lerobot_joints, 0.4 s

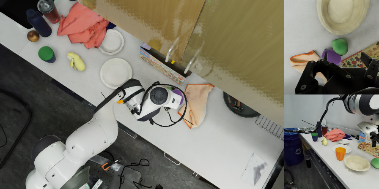R joints -13 15 -15 -115 12 142 10, 583 -288 119, 23 -5 -97, 70 70 13, 88. Camera 295 -286 1460, 19 7 -98, 36 -93 0
{"j1.pos": -12.7, "j2.pos": 14.5, "j3.pos": -15.0, "j4.pos": -115.5, "j5.pos": 12.5, "j6.pos": 141.9, "j7.pos": 10.2, "grip.pos": 100}

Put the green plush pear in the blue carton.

{"j1.pos": -12.4, "j2.pos": 22.9, "j3.pos": -15.4, "j4.pos": -104.6, "j5.pos": 10.5, "j6.pos": 132.4, "j7.pos": 15.0, "grip.pos": 92}
